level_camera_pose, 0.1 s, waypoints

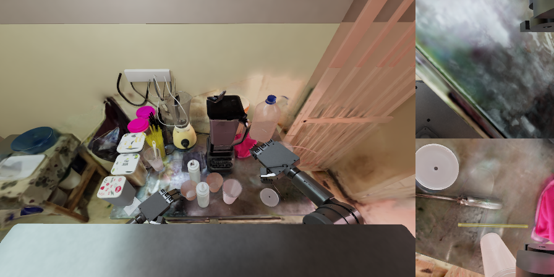R 248 533 307, 21 97 8, -6 9 -99, 95, tips -60 -41 149, -88 -148 147, -64 -168 144, -6 -90 64. L -189 787 198, 17 97 -20, 27 15 95, 116, tips -60 53 145, -88 181 129, -69 211 123, -11 105 32. Base. Head 0 49. Camera 818, 0 75 66, 100 0 0
R562633327521597508494509401095t500500500i500500500m500500500r500500500 L453697299517597480527515595116t500500500i500500500m500500500r500500500 B500500500 E500500

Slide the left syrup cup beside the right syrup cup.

R562633327521597508495509401097t500499500i501502500m501502500 L453697299517597480527515595118t501501500i501498500m501498501 E500499
